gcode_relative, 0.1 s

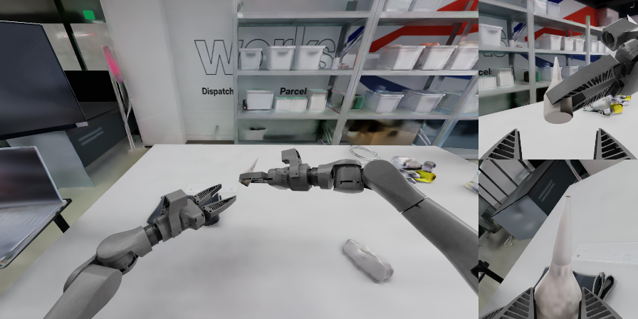R 426 -3 237, 48 79 -38, 48 -60 -64, 43. L 358 75 222, 67 -74 -2, -74 -67 -2, 73. Base. Camera -119 25 639, 86 0 -50, 0 -100 0

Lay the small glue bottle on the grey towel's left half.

T1 G91 G1 X0.9 Y1.8 Z-0.4 A0.1 B-0.3 C0.3 S37.2
T2 G91 G1 X0.6 Y0.4 Z0.8 A-0.4 B0.0 C-0.1 S74.8
